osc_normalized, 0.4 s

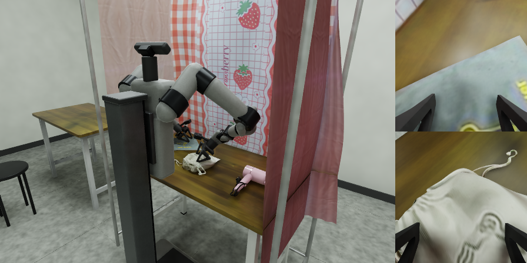R 285 2 64, -44 53 -73, 75 66 2, 90. L 509 264 34, 29 -70 -65, -92 -39 1, 63. Camera -639 -755 651, 73 60 -34, 64 -77 0

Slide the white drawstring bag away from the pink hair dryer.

[-0.101, 0.089, 0.000, -0.005, 0.010, 0.054, -0.99, 0.000, 0.000, 0.000, 0.000, 0.000, 0.000, -0.39]
